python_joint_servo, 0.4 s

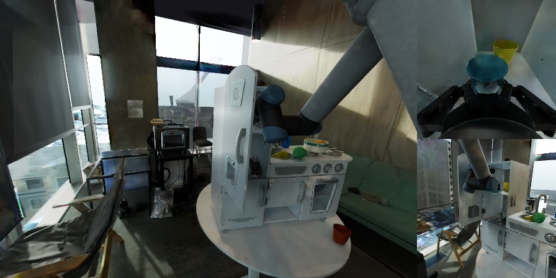R joints -190 -60 115 -204 -89 0, 715 15 638, 85 -14 -50, -16 -99 0, 64. Camera 49 492 754, 88 -41 -23, -41 -91 3
arm.servo_j([-3.313, -1.055, 2.002, -3.562, -1.560, -0.004])
arm.gripper.move(0.064)

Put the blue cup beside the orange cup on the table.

arm.servo_j([-3.318, -1.230, 2.254, -3.643, -1.564, -0.004])
arm.gripper.move(0.024)
